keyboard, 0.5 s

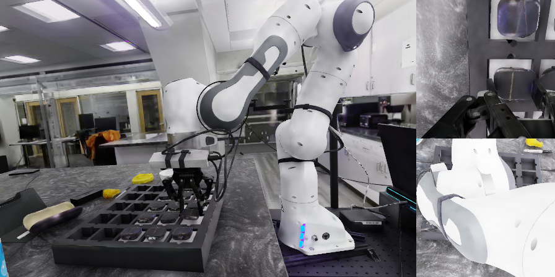R -68 269 590, 0 100 0, -98 0 17, 44. Camera 349, -1 13 99, 100 8 0

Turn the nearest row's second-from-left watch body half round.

> f6 x11
